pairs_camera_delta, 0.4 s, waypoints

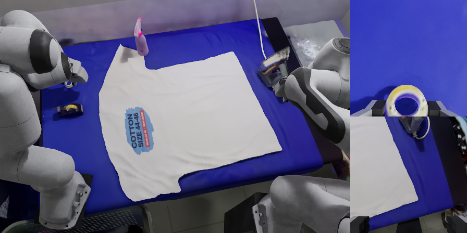R 424 -56 968, -2 44 90, 100 9 -2, 78. L -484 -154 1288, -2 44 90, 99 11 -3, 39. Camera 1154, 2 -43 -90

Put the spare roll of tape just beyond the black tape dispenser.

L: position x=-4 y=+26 z=+0 rotation rx=+0.2 ry=+0.3 rz=+0.0 grip=-39
